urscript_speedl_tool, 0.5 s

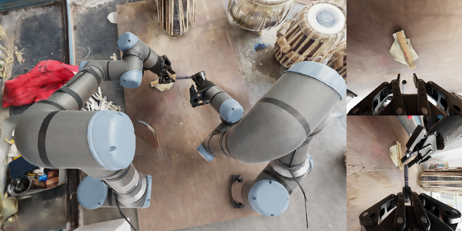R 76 883 417, -37 59 72, -13 -80 59, 13. L -30 907 436, 52 86 -4, 4 2 100, 42. Camera 968, -3 97 26, 100 3 0

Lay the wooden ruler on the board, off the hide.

speedl(in_tool([0.010, -0.052, -0.012, 0.38, -0.01, 0.55]), a=5) # right
rq_move(255) # right
speedl(in_tool([0.018, 0.007, 0.007, -0.05, 0.36, -0.24]), a=5) # left
rq_move(133) # left
